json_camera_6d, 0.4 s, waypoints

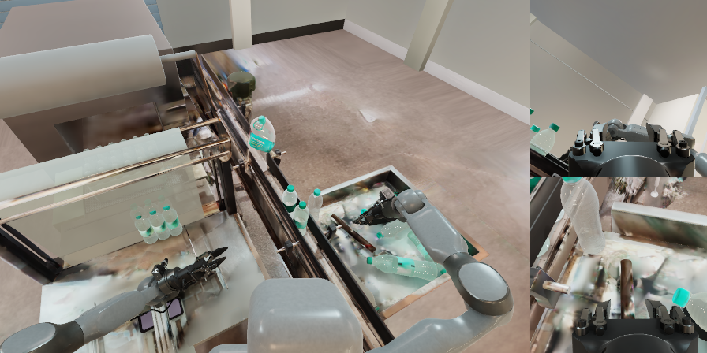R 408 187 1215, -32 32 89, 77 -46 44, 53. L -136 255 909, 86 -50 -11, 5 29 -96, 58. Camera 1231, 0 -69 -72
{"right": {"position": [0.408, 0.187, 1.215], "rotation": [-0.554, -0.826, 0.101, 0.770, -0.463, 0.438], "gripper": 0.053}, "left": {"position": [-0.136, 0.255, 0.909], "rotation": [-0.512, -0.814, -0.274, 0.049, 0.291, -0.955], "gripper": 0.058}}

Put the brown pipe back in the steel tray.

{"done": true}
